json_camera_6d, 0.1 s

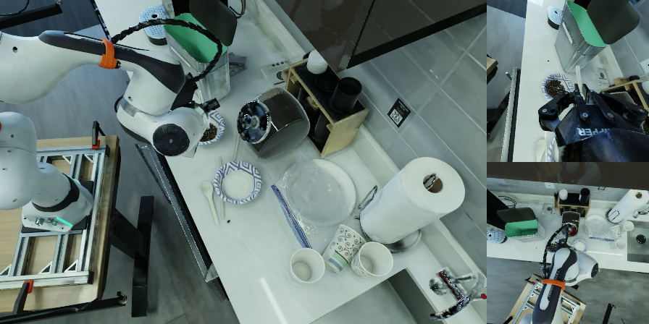R -120 -160 963, 5 -35 94, 88 -43 -21, 12. Camera 988, 0 -46 -89
{"arm": {"position": [-0.120, -0.160, 0.963], "rotation": [-0.481, -0.831, -0.280, 0.875, -0.435, -0.212], "gripper": 0.012}}

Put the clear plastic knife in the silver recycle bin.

{"arm": {"position": [-0.121, -0.214, 0.944], "rotation": [-0.679, -0.702, -0.214, 0.733, -0.638, -0.235], "gripper": 0.000}}
